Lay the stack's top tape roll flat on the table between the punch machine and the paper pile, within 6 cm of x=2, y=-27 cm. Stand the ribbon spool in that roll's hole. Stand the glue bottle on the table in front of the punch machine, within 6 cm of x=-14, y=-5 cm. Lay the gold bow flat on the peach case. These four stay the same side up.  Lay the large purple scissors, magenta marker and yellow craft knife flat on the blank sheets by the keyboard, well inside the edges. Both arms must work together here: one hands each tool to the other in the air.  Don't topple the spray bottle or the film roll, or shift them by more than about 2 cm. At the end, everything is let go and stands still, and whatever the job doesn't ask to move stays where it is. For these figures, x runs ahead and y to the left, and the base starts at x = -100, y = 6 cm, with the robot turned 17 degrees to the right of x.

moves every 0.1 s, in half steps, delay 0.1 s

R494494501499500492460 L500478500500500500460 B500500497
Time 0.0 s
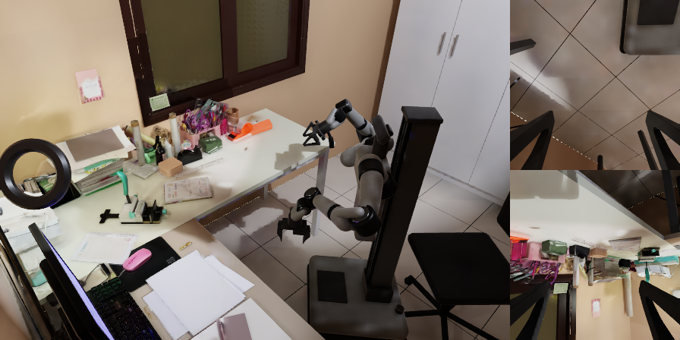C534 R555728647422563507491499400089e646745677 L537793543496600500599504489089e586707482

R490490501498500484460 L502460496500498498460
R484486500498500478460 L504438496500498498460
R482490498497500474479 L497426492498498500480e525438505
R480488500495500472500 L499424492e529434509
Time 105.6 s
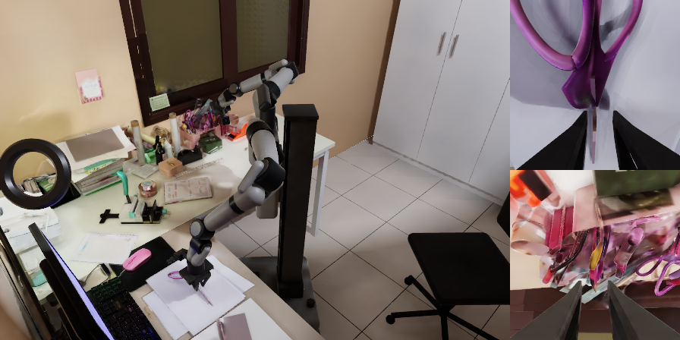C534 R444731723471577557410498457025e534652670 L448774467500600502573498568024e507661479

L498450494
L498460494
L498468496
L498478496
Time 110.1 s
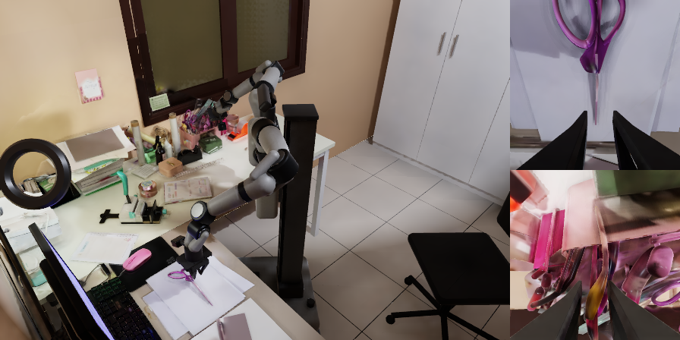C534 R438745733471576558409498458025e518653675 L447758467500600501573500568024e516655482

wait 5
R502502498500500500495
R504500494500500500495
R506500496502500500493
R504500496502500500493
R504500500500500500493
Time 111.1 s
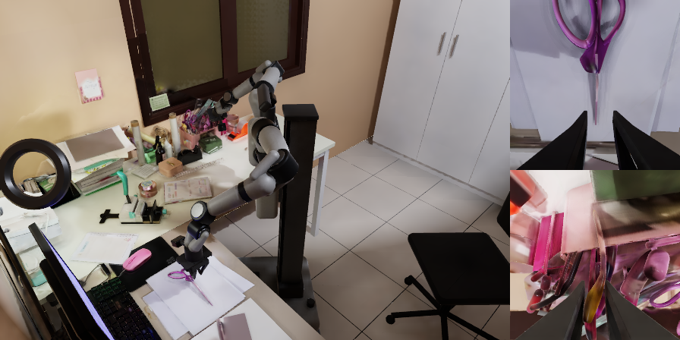C534 R438745732471577557409497458017e518653675 L447758467500600501573500568024e516655482

R504498504500500500494
R502500502500500500495
R502500502502500500495
R500500500500500500495
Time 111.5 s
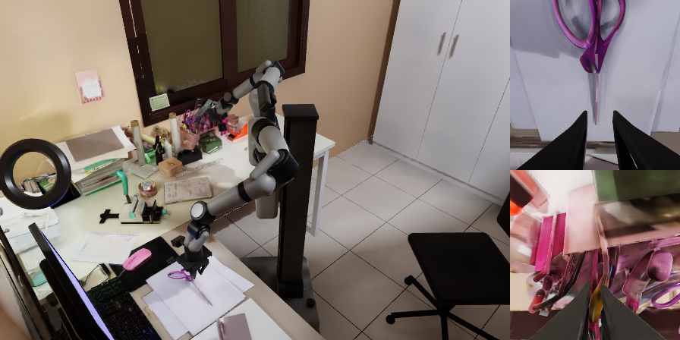C534 R439745733471577558409497458008e518653675 L447758467500600501573500568024e516655482

R500500500500498500495
R500500500500500500495
R502484500500500500506
R500468498
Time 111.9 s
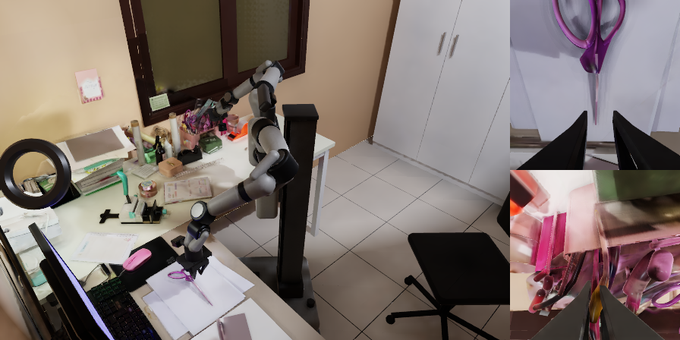C534 R439745733471577558409498458007e519653675 L447758467500600501573500568024e516655482

R500454496
R498446496
R500428496
R500414494
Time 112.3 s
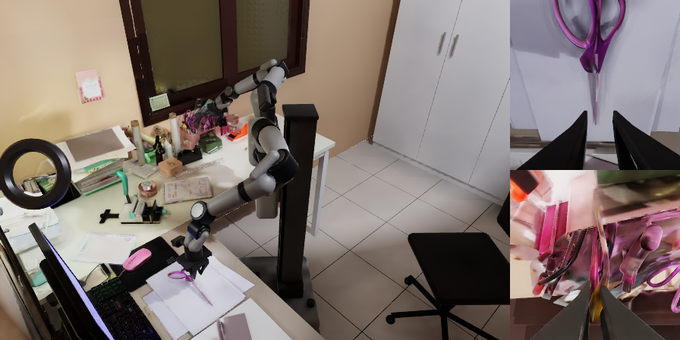C534 R439736732472577557409498458008e524652673 L447758467500600501573500568024e516655482

R500404494
R502406494
R502422492
R500438492
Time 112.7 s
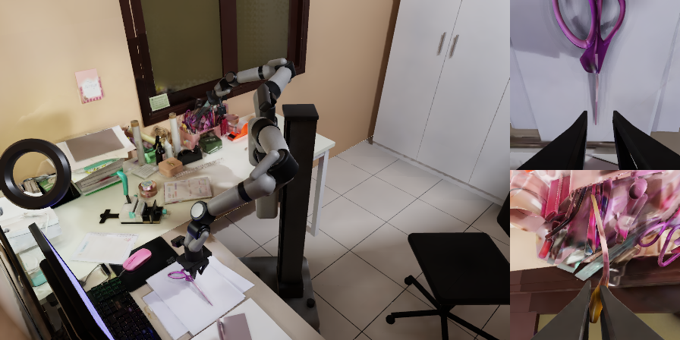C534 R439717731471576558409498458008e532651671 L447758467500600501573500568024e516655482

R500472492
R500492496
R502504496
R502506496
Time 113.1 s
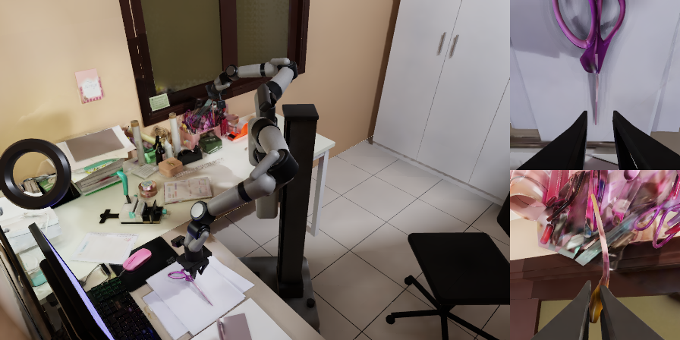C534 R439711731471576558409498458008e534651670 L447758467500600501573500568024e516655482

R502506496
R500504496
R500504496
R500504498
R500504498
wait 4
R511500484498492500500 L495488518504504502519
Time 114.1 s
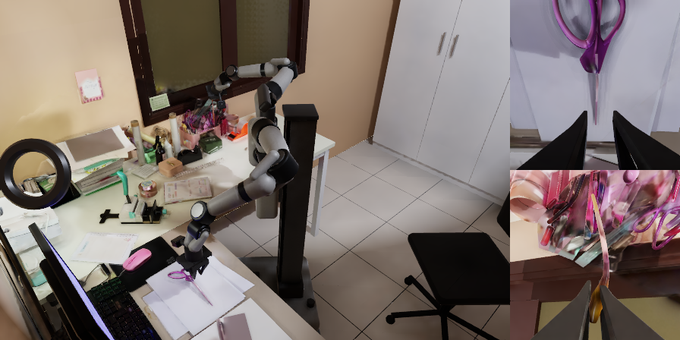C534 R439711730471576558409498458008e534651670 L447758467500600501573500568024e516655482

R519496469494486502500 L493474536508506504519
R528488459492480506500 L488460550512508508512
R532486459492480506500 L488454554516510509500
R534488455492478506500 L488452558518510509500
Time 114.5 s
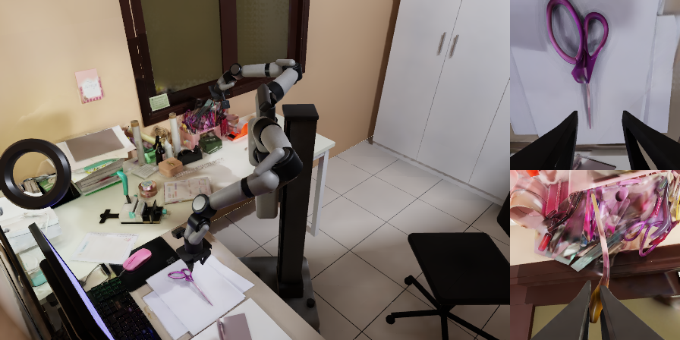C534 R443710723465579550414494449008e540652667 L446752473498600506576498565043e520654483

R521494473496486504500 L490470540512506506500
R519494471496486504500 L490476544510506506500
R520494459492480504500 L490472556514508507500
R524492447490476506500 L485462571518510509500
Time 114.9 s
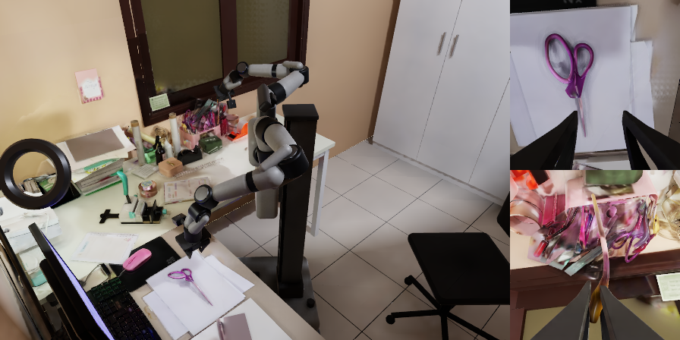C534 R448709715458581541421490440008e547653663 L445745482494599514579496561043e524652484

R515492473496488504500 L488474542512506506500
R505494466496486504500 L490480546512506506500
R500496452492480504500 L488478560514508507500
R498494440490476506500 L483472575516512509500
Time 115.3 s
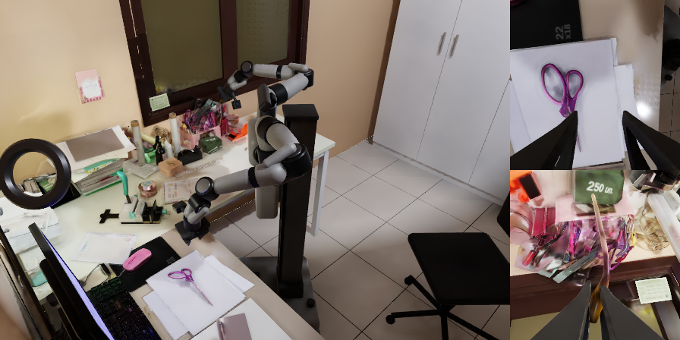C534 R451708706452582531429485431008e552655661 L443740492491597523582494557043e527652485

R499496466496486504500 L486480548510508506500
R489498462496486504500 L488486550510506506500
R482498447492480504500 L486484563514508507500
R475498431490476504500 L481480577516510509500
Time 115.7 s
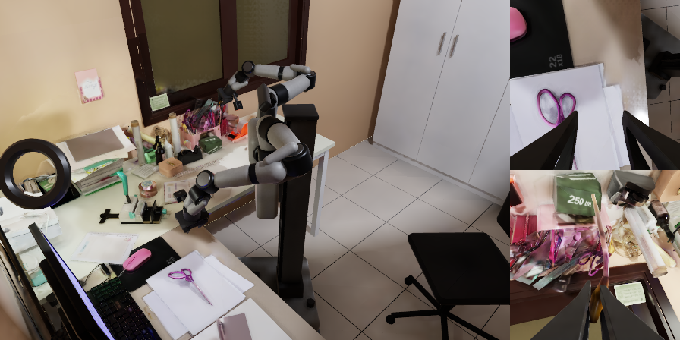C534 R450707697447582521438480424008e554657660 L441736503489594531585493553043e527651485

R482500455494484504500 L482488549508506508500
R474502449492484504500 L482492549508506508500
R468504439492480504500 L480492561510506508500
R459502422490476504500 L477490579514508509500
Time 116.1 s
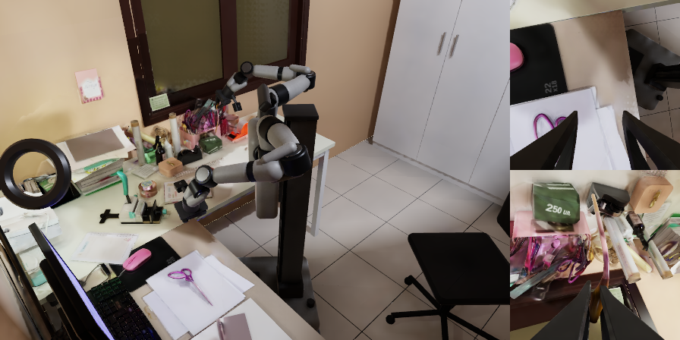C534 R447707688444582511447475419008e553657660 L438733514487592538587493549043e526651485

R470502447492482504500 L484494555510506506500
R472502453494484504500 L484496551508506506500
R466504443492482504500 L482494563510506506500
R459502426490478504500 L479494581514510507500
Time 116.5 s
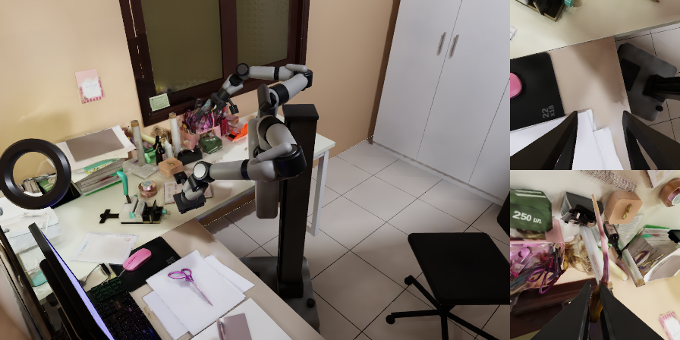C534 R441707677442581500457469415008e550656663 L435731525484588544589493545043e522652484

R468500449494484504500 L486498555510506504500
R470502451494484504500 L486498552510506506500
R466504443492482504500 L486498563512506506500
R459504428490478506500 L481496579514508507500
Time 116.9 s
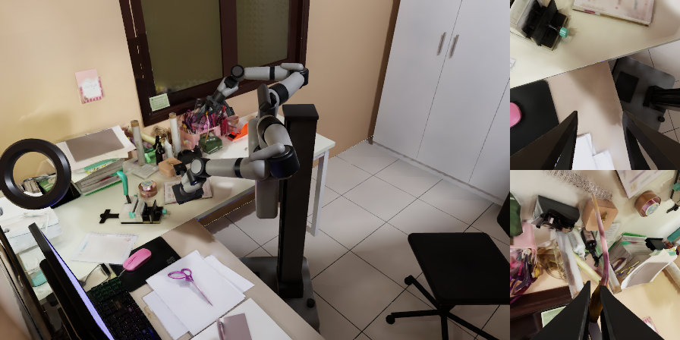C534 R436707668441580491466465413008e547655665 L433729535483585549591494541043e517652483

R472504449492484504500 L488500558510506504500
R472506451492484502500 L488500556510506504500
R466504443492482504500 L485498565512506504500
R459504430490478504500 L483496581514508507500e448502508
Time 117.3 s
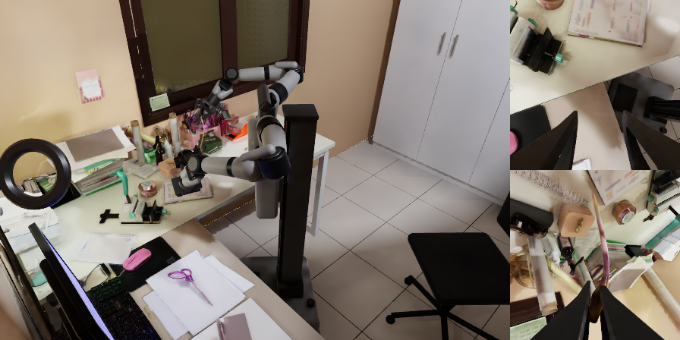C534 R430707655441578477480459411008e540654668 L429728548482581556593495536043e510652483

R472504453494486504500 L490500558510506504500e464498511
R472506453494486504500 L486498550508504504500
R466504443492484504500 L472486559510504510500
R461506428490478504500 L477494575514506509500
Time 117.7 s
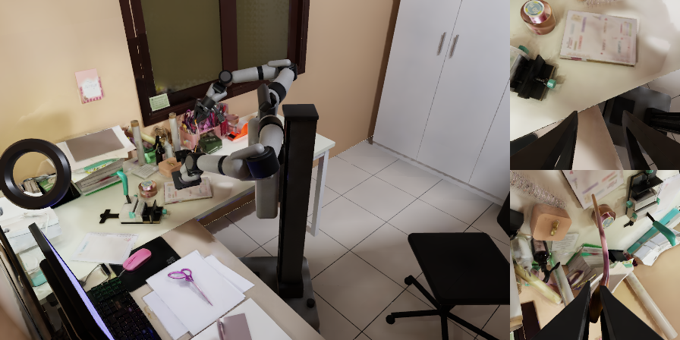C534 R424707645443575467490454412008e533652671 L428727560483576562595495532043e502653484

R472504453492484502500 L486498554510504504500
R470504455492486502500 L488504550510504502500
R462502449492484504500 L482498561512504504500
R457502430490478506500 L479496575514506505500
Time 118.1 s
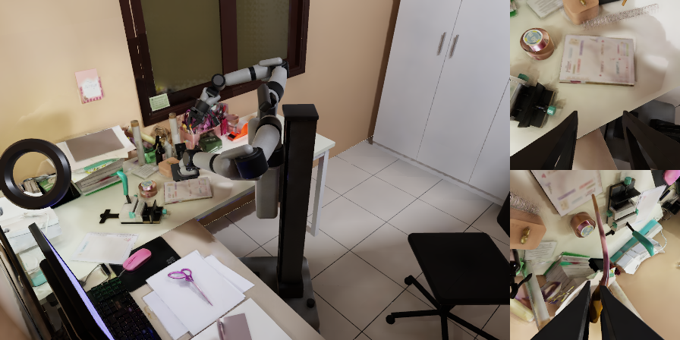C534 R419708633447573456501449414008e524651673 L425725571483572568596497527043e493654485

R472502453494484504500 L488500554510504502500
R477504473498490504500 L486500548510502504500
R479502479498494504500 L484498551510502504500
R479502479496494504500 L484498555512504504500
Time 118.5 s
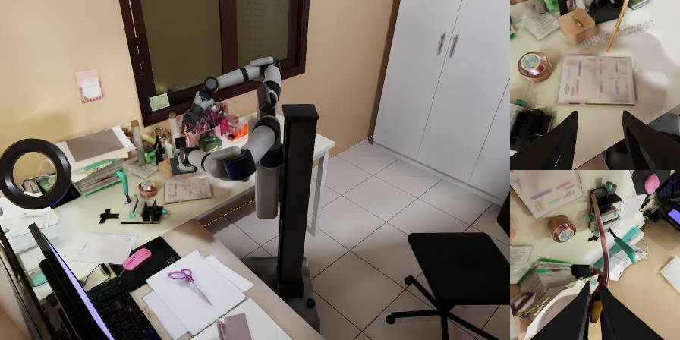C534 R416708625451570448510445417008e515650675 L423724581484568572597498524043e486656487

R483500479496494504500 L488500548510504502500
R484500487498496504500 L489504534508502500500
R486500493 L489500530506500502500
R490500500 L491500526506500502500
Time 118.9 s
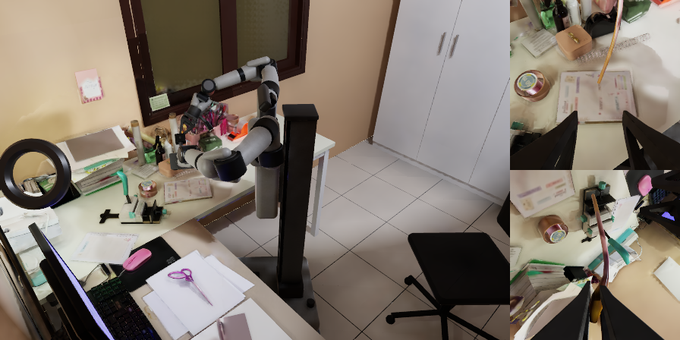C534 R414708620452569445513444418008e511650675 L421723590485563576598500520043e478659489

R490500504 L491502520
R490500504 L491502516
R492500502 L491502514506498500500
R492500502 L491502514
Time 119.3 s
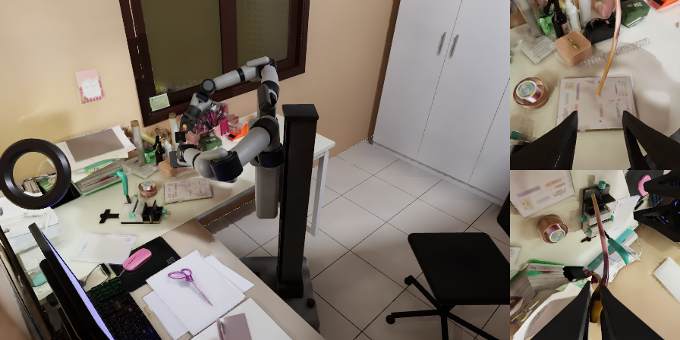C534 R413708620452568445513444418008e511650675 L420722594485562577598500518043e475660490

R494500502 L491504514
R496502502 L491502514504498502500
L494504508
L494506502
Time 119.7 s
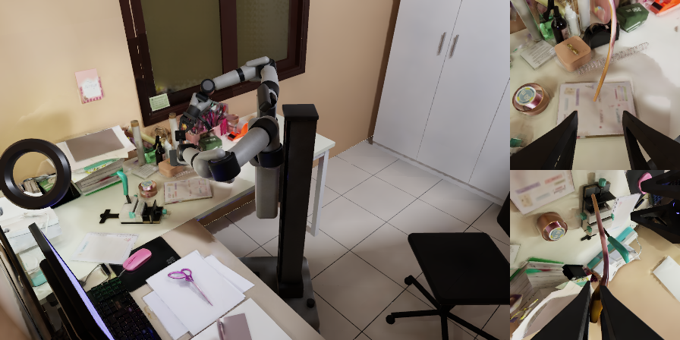C534 R412708621452568445514444418008e510650675 L420722596485560578598500518043e474661491

L494504500
L494504502
L494504502
L496504500
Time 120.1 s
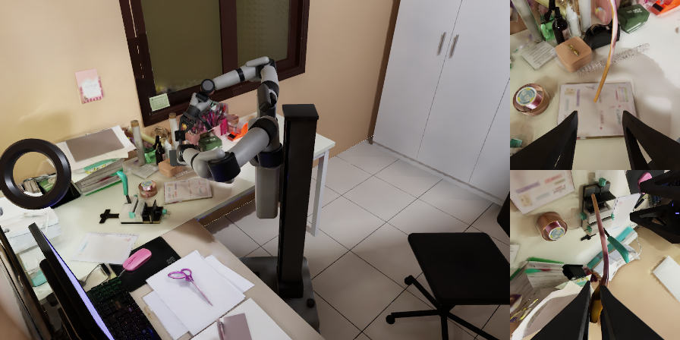C534 R412708621451568445514444418008e510650675 L419722596485560579598501518043e474661491

L498504500
hold
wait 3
L495512518500502500495
L491520536500502500495
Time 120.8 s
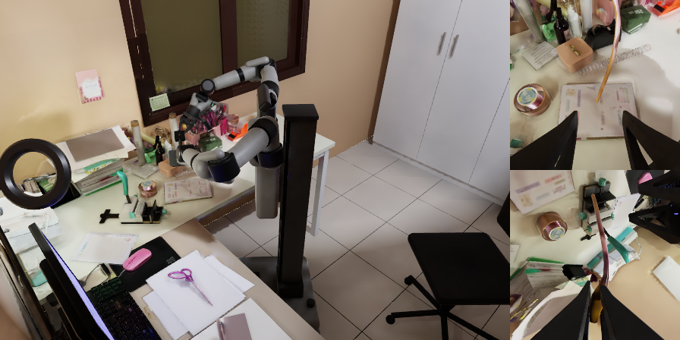C534 R412708621451568445514444418008e510650675 L418723596484559579598501519042e472662492

L494526546500502500494
L496522542500502502494
L495522534498502502495
L495520524498502500494
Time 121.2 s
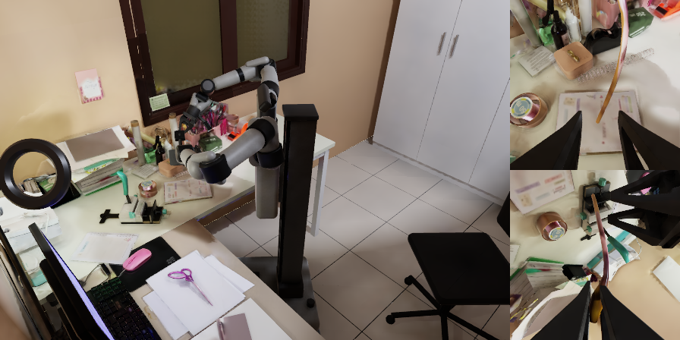C534 R412708621451568445514444418008e510650675 L417726604484558580598501518034e466666496

L497514516498502500495
L498512512
L496512510
L498514510
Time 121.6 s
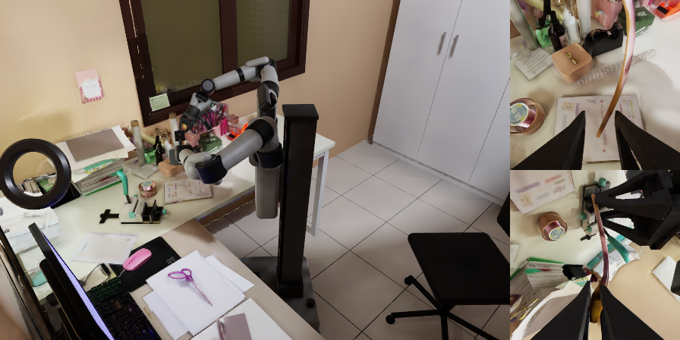C534 R412708621451568445514444418008e510650675 L416728608485558580598501518028e462668498

L498514508
L498512508
L498512506
L498512506
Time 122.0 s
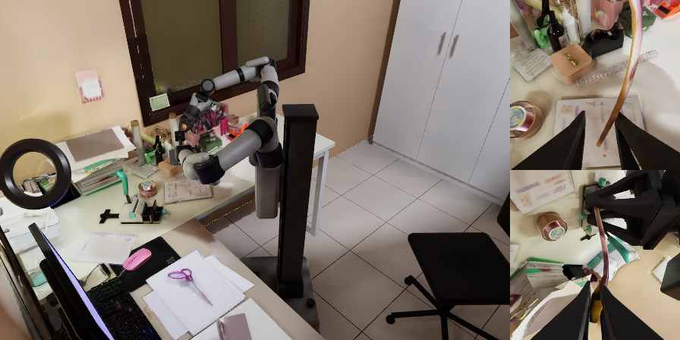C534 R412708621451568445514444418008e510650675 L416730610485558580598501517028e461670500

L498510502498500500495
L500506498498500500495
L500504496498500500494
L500504496496500500494
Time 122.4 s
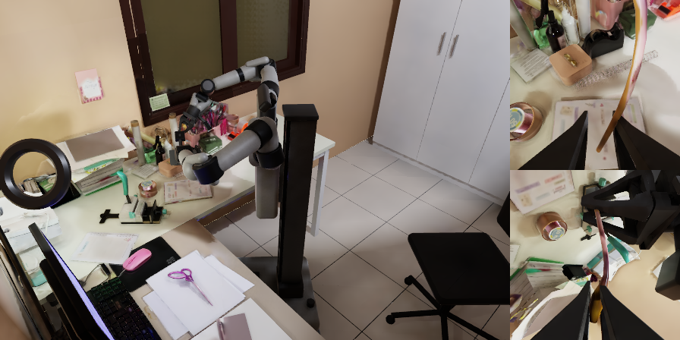C534 R412708621451568445514444418008e510650675 L416730611485558580598501517023e460671500

L500504498498500500494
L498502498498500502494
L500500500500500502494
L500500500500500500494
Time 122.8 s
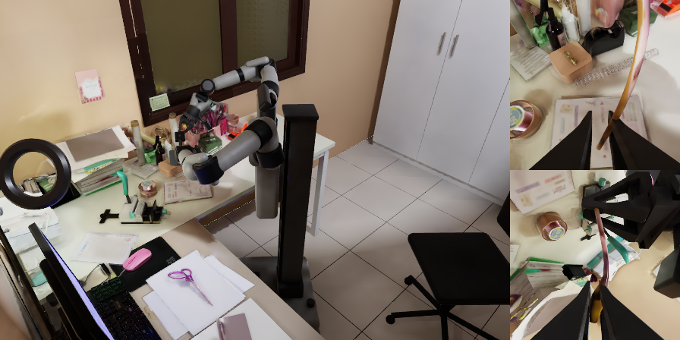C534 R412708621451568445514444418008e510650675 L416731610485559579598501518014e460670500

L500502500500500500495
L500502500500500500495
L502502500500500500495
L500502500500500500495
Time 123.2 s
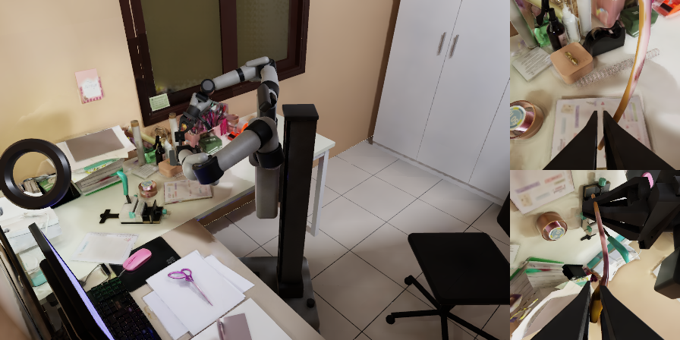C534 R412708621451568445514444418008e510650675 L415731610485559579598501518005e460670500

L500504500500500500495
L500504500500500500495
L500502500500500500507
hold
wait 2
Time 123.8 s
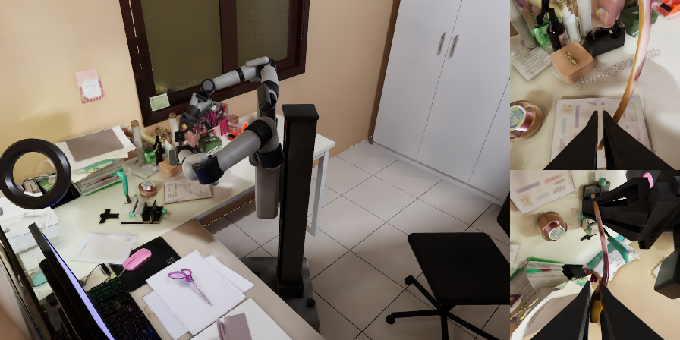C534 R412708621451568445514444418008e510650675 L415731610485559579598501518005e460670500

hold
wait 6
R500502500500500500518
R500502500500500500518
R500502500500500500513
